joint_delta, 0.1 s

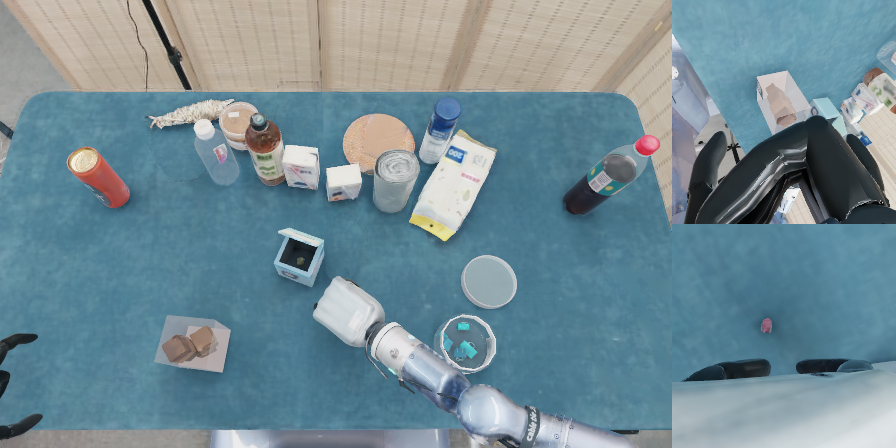R joints 39 -98 34 -95 -32 19 -110, 371 -19 51, -2 0 -100, 47 88 -1, 21, tips -9 99 109, -24 119 137, -27 79 86, -39 82 70, -56 79 65. L joints 51 -110 -97 -101 37 -45 85, 243 406 205, 37 -54 -76, 91 5 41, 99, tips 14 74 134, 26 160 137, 30 80 88, 41 83 68, 58 79 64. Camera 235 -11 846, 36 2 -93, 4 -100 0

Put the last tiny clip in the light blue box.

R493496495499507504504507t500500500i500500500r500500500l500500500 L500500500500500500500502t500501500m500500500
